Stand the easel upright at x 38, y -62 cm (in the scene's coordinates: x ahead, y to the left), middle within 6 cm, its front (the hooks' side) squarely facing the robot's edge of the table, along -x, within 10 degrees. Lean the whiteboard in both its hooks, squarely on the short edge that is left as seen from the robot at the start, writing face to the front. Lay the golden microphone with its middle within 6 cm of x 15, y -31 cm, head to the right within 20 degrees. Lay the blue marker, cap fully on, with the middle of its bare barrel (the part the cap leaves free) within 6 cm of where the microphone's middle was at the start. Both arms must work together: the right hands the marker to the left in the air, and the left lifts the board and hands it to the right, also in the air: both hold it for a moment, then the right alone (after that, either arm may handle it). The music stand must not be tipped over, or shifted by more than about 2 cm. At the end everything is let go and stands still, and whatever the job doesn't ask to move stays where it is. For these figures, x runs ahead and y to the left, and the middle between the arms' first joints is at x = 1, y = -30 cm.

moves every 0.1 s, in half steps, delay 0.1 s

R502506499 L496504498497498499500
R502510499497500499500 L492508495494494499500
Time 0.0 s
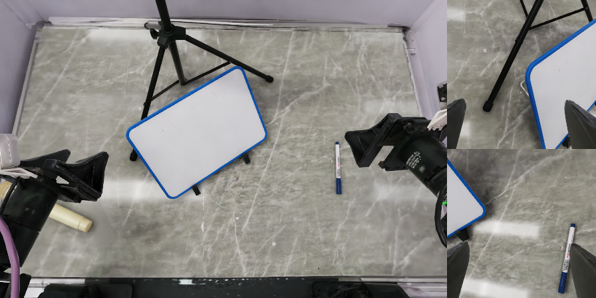C572 R569622300480551583597523509086 L439622287519524595595470489086

R502522496493502497500 L481518488487488498500
R504528495490502495500 L472526485485484498500
R507546496484504493492 L457538477476476496500
R510560494479504492492 L445546473472468496500
R511572491475504490490 L438552468465464496500
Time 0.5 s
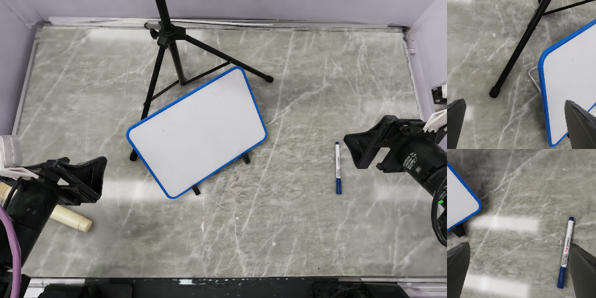C572 R570626300482555581597523506082 L436627285513534593595469498086

R510576489474504488495 L435554463465462496500
R509574488474504485492 L434552461462460495495
R511574488474504485494 L432548460465460496495
R513572487474504485491 L435548460464460494494
R516572488474504485494 L434550461462460495500
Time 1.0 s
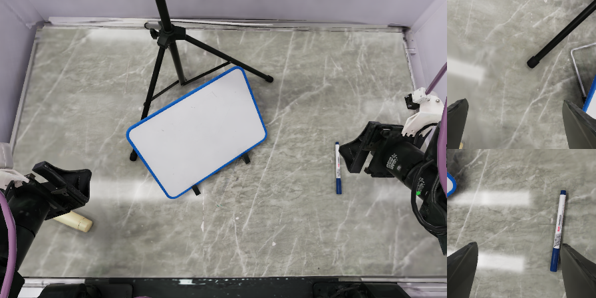C572 R571640298487569571598518500070 L425639279494554584592470526082

R513574487476502484492 L435550460462460495500
R513574487476502484495 L436546462463460497500
R513572487476502484492 L436544462464460499500
R514570489476502484495 L436544462466460498500
R513568490477502486492 L435542460466460498500
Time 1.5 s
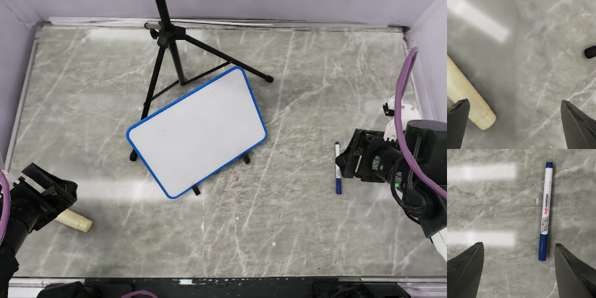C572 R573652296494579561599512495060 L414650273480573566582477551080

R513568490477502486494 L436540462467462499500
R509548492484502489500 L454524472477472500500
R508540495486502490494 L460518478480476503495
R508534497489502490495 L462512481483478503495
R508534497489502490500 L460514480482476502500
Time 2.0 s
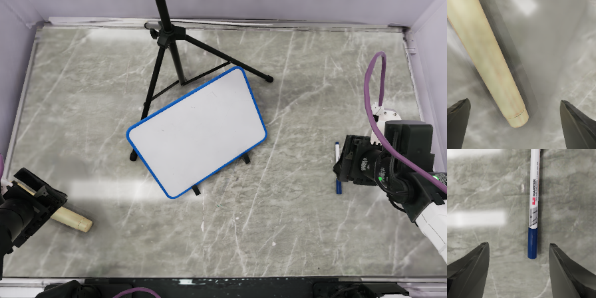C572 R575664293500588548600505491049 L405660267471586542569489571077

R506530499490502492500 L466508483485480502500
R506524499494500494500 L470504486488482503500
R506520501496500493500 L475500490490486504500
R503520501497500495500 L475500490492486503500
R504520502495502496500 L475500490492486503500
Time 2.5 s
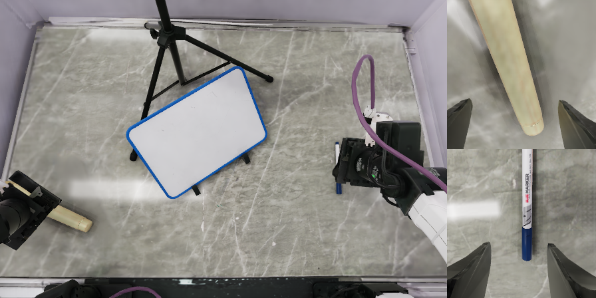C572 R576669292503590543600501490047 L401664265468589532563495577075

R502518503497500495500 L478498490493486504500
R502516503497500495500 L477498493493488504500
R502514503497500495500 L477498493493488504500
R502512503 L480496494495488503500
R502508503 L482492497498490504500
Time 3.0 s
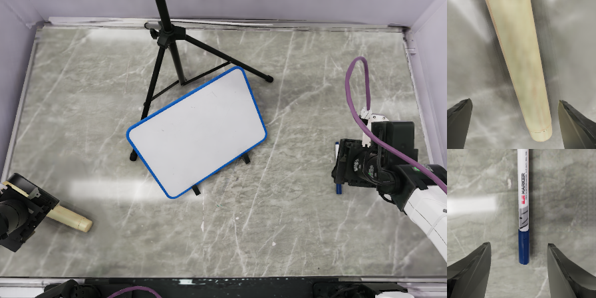C572 R576672292505592539599499490047 L399666263467591524559499581075

R500504504 L486488500499492506500
R500502504 L487486501500494504500
R500502504 L487486501500494504500
R500502504 L488488500500496504500
R500502504 L490490499
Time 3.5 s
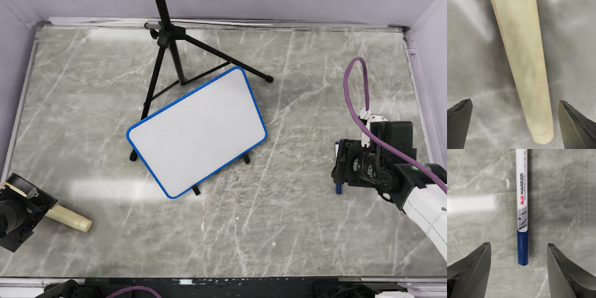C572 R576672292505592539599499490047 L398666263466591524557500582075

L495496496
L498498497
hold
hold
hold
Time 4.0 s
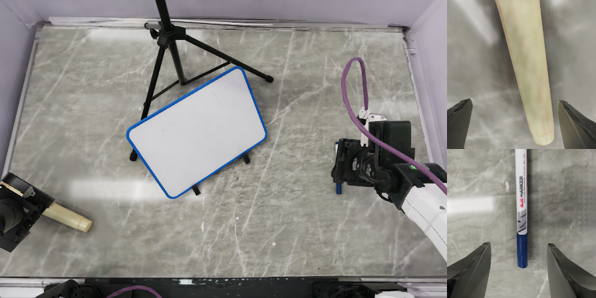C572 R577673292506592539599498490047 L397665263464591523556501583075

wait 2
R500502500 L500502504500492500500
R501506502 L500502512500486500500
R499506503 L500502512500488500500
R499508503 L500502514500486500500
R501508502 L503502517502486499500
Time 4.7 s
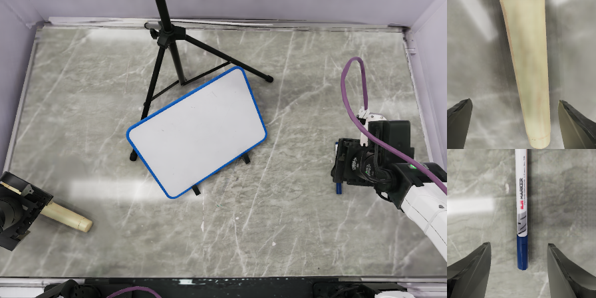C572 R577673293506592539599498490047 L396666263464591519550502586075

R501508502 L504500518503486501500
R501510502 L504504518501484502500
R502510503 L503506520501484502500
R501508502 L503506517501488502500
R501508502 L500508512501492502500
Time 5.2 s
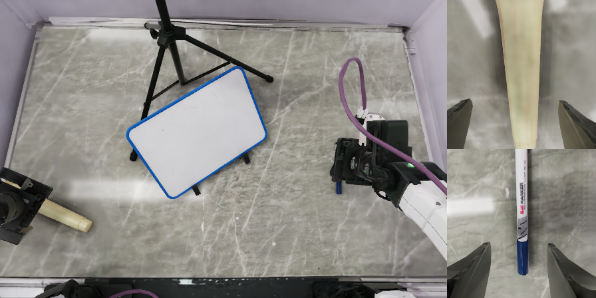C572 R576675294506592539599498490047 L396667266462591515542502591075

R502508503 L499510510
R502510503 L497512511
R504510502 L496516512
R503510501 L495518510
R503508501 L495520508
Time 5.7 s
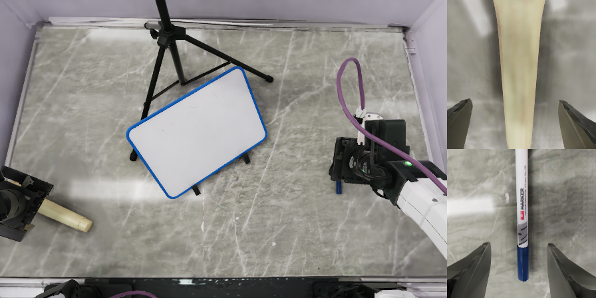C572 R576676294506592539599498490047 L395668267462591514539502592075

R504510502 L496524505
R504510502 L497528502
R504510502 L496530498
R504510502 L497532495
R504510502 L497532495
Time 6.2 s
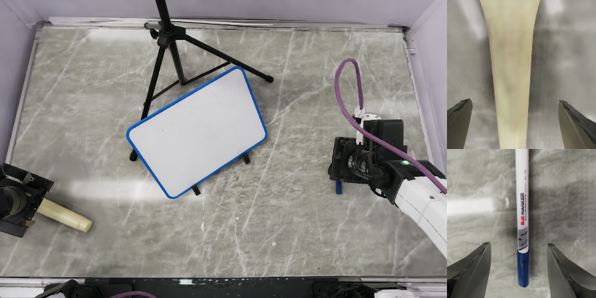C572 R576677295506592539599498490047 L394670269461591516538501592075

R504510502 L498530497
R506510501 L498532497
R505508504 L497532495497506499500
R507508503 L497530495497506499500
R505508504 L499530494497506499500
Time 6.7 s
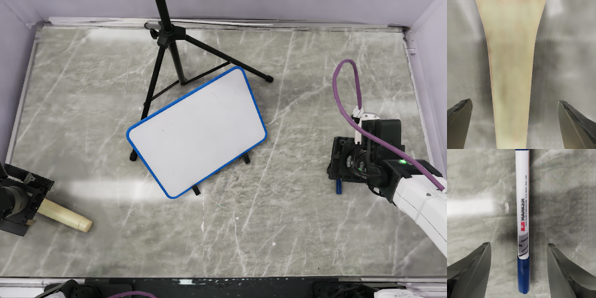C572 R576679296506592539599498490047 L392673270460591515537501593075

R505508504 L498530497499508498500
R504508502 L500532496499508498500
R504508502 L500532496499508498500
R504508502 L503532498499508498500
R506508501 L506526499499508498500
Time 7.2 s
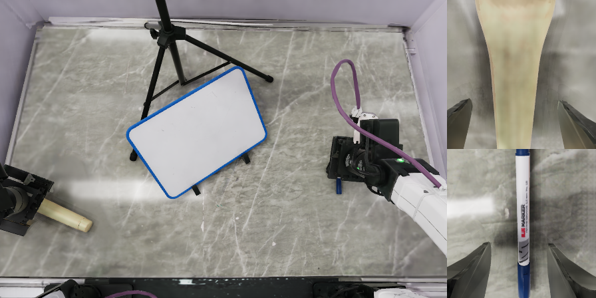C572 R576680296506592539599498490047 L390676270460590515537501593075

R504506500 L507522496499508498500
R504504500 L508518495498508497500
R503502498 L509518492498508497500
R503502498 L509516492498506497500
R503508498 L511516491498506497500
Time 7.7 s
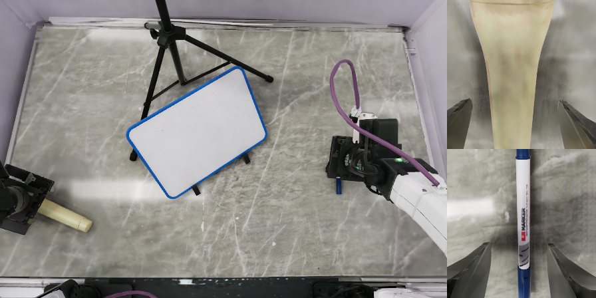C572 R576680297506592539599498490047 L390677271460590515537501593075

R503514498 L510514494498506497500
R503518498 L508508497
R500500500 L500500500500500500500
R500500500 L500500500
hold
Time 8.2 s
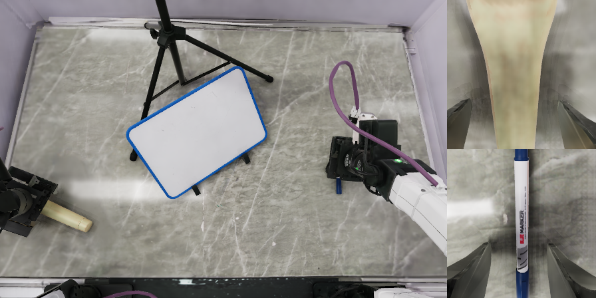C572 R577681297506591540600498490047 L391679270461591515539502592075

hold
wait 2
R501500497498500501460 L499500498500500500460
R501500497498500501460 L501500497500500500460
R499500498498500501466 L501500497500500500460
R496500498498500501492 L500500500500500500463
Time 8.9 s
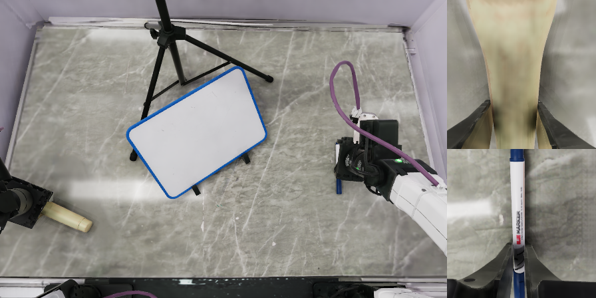C572 R577681297507591540599497490009 L391679269461591515539502592035

R496500498498500501493 L500498500500500500467
R496500498498500501493 L500498500500500500467
R496500498 L500498500500500500468
R496500498
R496500498
R496500498
R496500498
R496500498
R496500498
R496500498
R496500498
R496492498 L502492499
R496486498 L503486498
R496472498 L511472498
R495460496499500503493 L515458498500504500490
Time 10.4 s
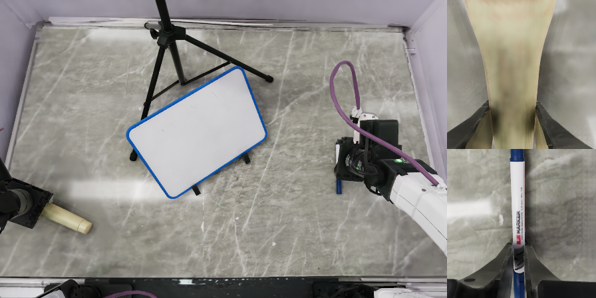C572 R577681297507591540599497490009 L391679269461591514539502592034

R492448495501502506493 L524440501503512501490
R490436499505502508493 L533426508504520502490
R487432501510504513493 L546422509504532502490
R484432505512506516493 L554426507503540501490
R483442503513508520493 L559432501500548500490
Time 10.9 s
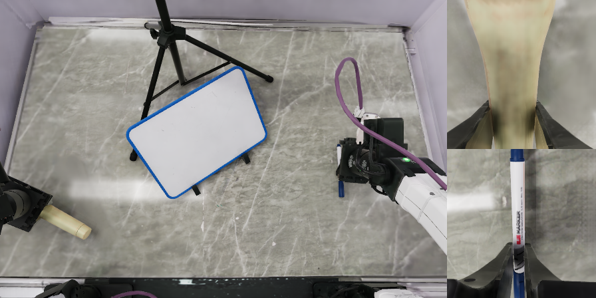C572 R577678295506593537600498490009 L396670268462591517545502589034

R479448501512510523493 L563436499499554498490
R479450501512510523493 L567436501499560498490
R477452500513510525493 L566436504499562498490
R476456496513510525493 L568436503499562498490
R477460493511510526493 L567436501499562498490
